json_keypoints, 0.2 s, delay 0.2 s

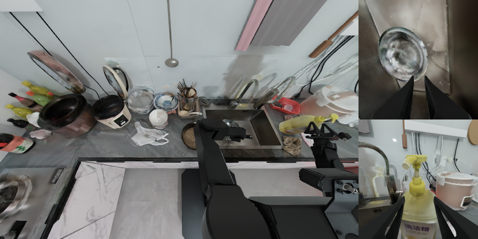R 490 -526 203, 96 -22 20, -22 -98 0, 62. L 514 -122 -44, 26 -15 -95, -93 22 -29, 23. Base. Camera 216 314 756, 50 1 -87, 0 -100 -1
{"right": {"points": [375.2, -499.5, 179.4, 499.0, -485.6, 202.8, 480.9, -565.4, 203.0]}, "left": {"points": [482.8, -104.7, 70.7, 494.2, -117.5, -50.0, 534.0, -126.7, -37.7]}, "base": [0.0, 0.0, 0.000]}

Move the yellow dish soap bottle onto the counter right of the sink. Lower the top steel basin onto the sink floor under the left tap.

{"right": {"points": [345.4, -499.4, 183.8, 470.8, -493.3, 196.5, 450.2, -568.8, 194.9]}, "left": {"points": [485.4, -95.8, 113.2, 497.5, -109.0, -7.5, 538.3, -118.0, 5.5]}}
